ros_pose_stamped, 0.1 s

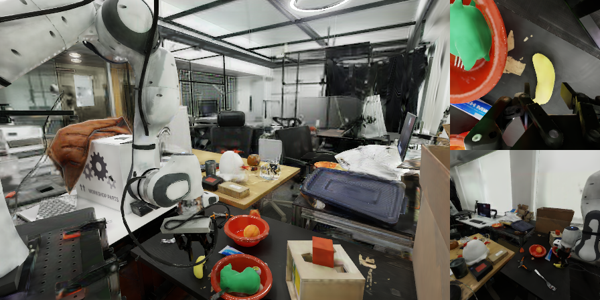R 454 -2 45, 5 -8 -100, -71 69 -9, 50. Camera 164 -550 536, 58 79 -22, 80 -59 -2
pose: {position: {x: 0.4535, y: -0.0022, z: 0.0453}, orientation: {x: -0.389, y: 0.920, z: -0.049, w: 0.007}}
gripper: {position: 0.0502}

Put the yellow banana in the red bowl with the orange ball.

pose: {position: {x: 0.4607, y: -0.0020, z: 0.0196}, orientation: {x: -0.385, y: 0.921, z: -0.047, w: 0.018}}
gripper: {position: 0.0505}
